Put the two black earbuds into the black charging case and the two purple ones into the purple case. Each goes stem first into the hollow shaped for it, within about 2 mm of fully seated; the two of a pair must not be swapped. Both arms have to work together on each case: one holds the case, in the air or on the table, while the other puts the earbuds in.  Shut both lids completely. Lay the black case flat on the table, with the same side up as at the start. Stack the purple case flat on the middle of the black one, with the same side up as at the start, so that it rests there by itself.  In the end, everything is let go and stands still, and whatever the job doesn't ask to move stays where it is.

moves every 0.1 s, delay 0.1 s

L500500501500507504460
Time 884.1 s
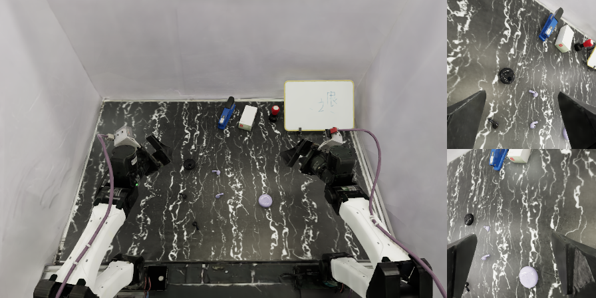C557 R558699369465538586583556509090 L448692366515542590582444512090

L499500501500513508460
L501500501501520511460
L501497502502524513460
R485503502499498495493 L504491502504525512460
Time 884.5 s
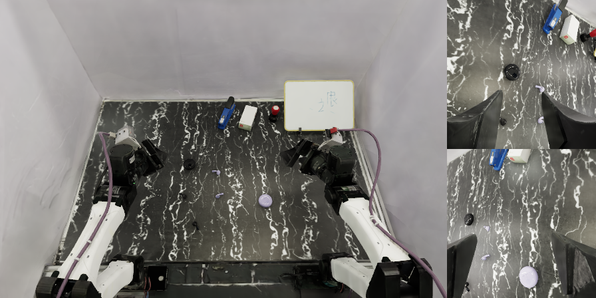C557 R558699369465538586583556509090 L447696366520545587586449507040

R471506504499496491493 L505486503505525512467
R461507505499495488494 L506486502505523510488
R459503509500496487500 L505488502504522510500
R463498514503498488500 L504490501504521509500
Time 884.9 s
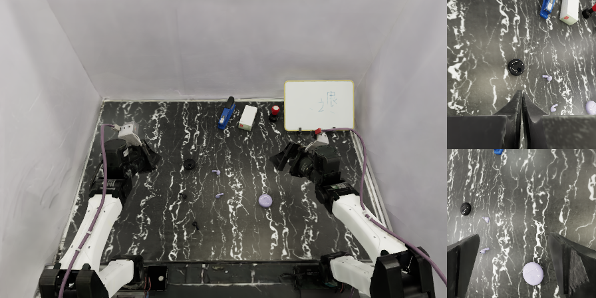C557 R548704367462544581585551512084 L447696366532547582590458490000

R463497516504499489500 L503490501504520510500
R476496513504501491500 L503490501504516507500
R475495513504501492500 L503489501504516507500
R472493515505501493500 L502490501504517507500
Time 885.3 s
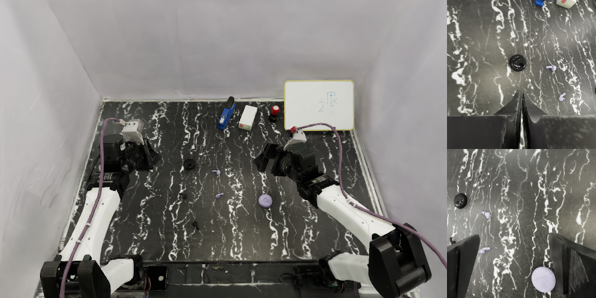C557 R536708369463550578589543515084 L447696367540550577591465476000

R462494516505500492500 L501490502504518508500
R469495512504499494500 L501490501504515506500
R470496512504500494500 L502491500503516506500
R470495514505501495500 L502491500503517506500
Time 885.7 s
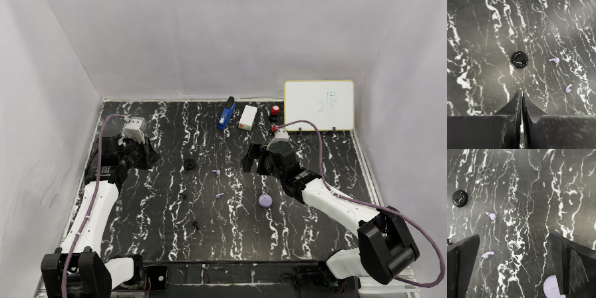C557 R526710370464553577591536518084 L447696367545553572589471465000

R461496516505501494500 L502490501503518507500
R468496511504500496500 L502491500503515505500
R469497511504500496500 L502492498503515505500
R469496513504501496500 L502492498503516506500
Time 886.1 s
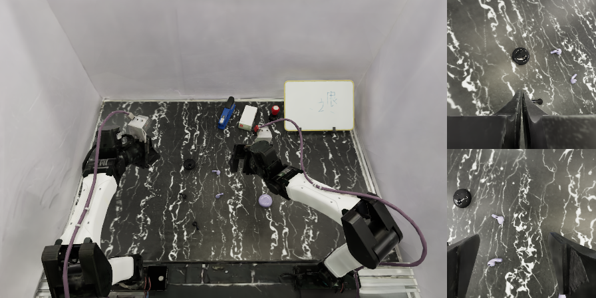C557 R515713372465554576593530520084 L447697367550556566586477454000

R460497515504501495500 L501492500503518507500
R466498510503500496500 L502491500503515505500
R468501508502500495500 L502493499502515504500
R470502509501501494500 L502493497502516505500
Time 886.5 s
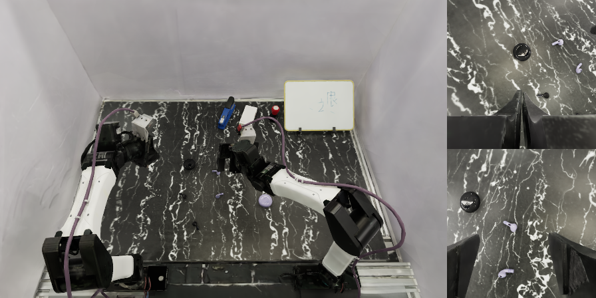C557 R504715374466555576594526523084 L447697368554559560581483444000

R461502513502501494500 L501492499502518505500
R469501509502500495500 L501492499502515504500
R469505505501500494500 L503493497502516504500
R470506507501500494500 L504494495502517504500
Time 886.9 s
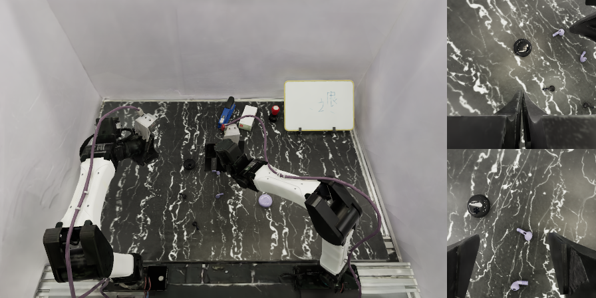C557 R494718376468557576595521525084 L446697368557563554575488435000

R461506511501500493500 L505493496502519505500
R470504507501500494500 L506492496502515503500
R471508504500499493500 L506493495501516503500
R473510504501499492500 L507493494501516503500
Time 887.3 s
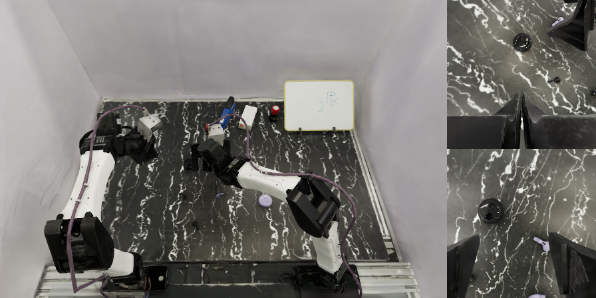C557 R483722378469559575595516526084 L446698368558566547567493426000

R467509508501499491500 L506492496501517504500
R472509505501499492500 L506493496501515502500
R479512502501499491500 L507494495500514502500
R488511501501499491500 L508494494500513501500
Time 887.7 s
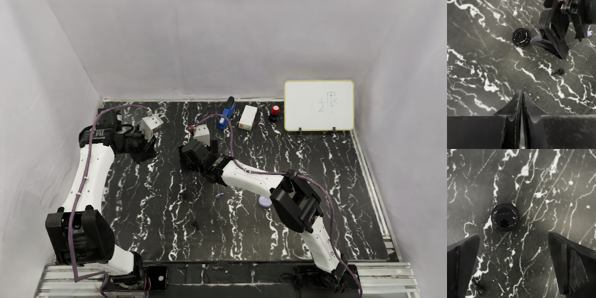C557 R473726379471561574595512528084 L445698368559570541559497419000

R489508505502499491500 L508493495500512501500
R490507505502499492500 L507493495501511500500
R491506503502499493500 L506493496501510500500
R493504501501499494500 L506493496500508499500
